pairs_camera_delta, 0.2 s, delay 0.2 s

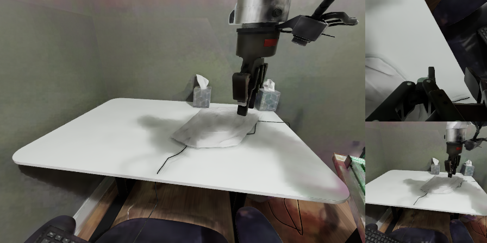R 151 -34 379, 5 87 49, -64 41 -65, 45. Camera 390, 1 -90 -43

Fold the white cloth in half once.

position x=-36 y=-1 z=+59 rotation rx=-0.4 ry=+0.0 rz=+0.8 grip=-1
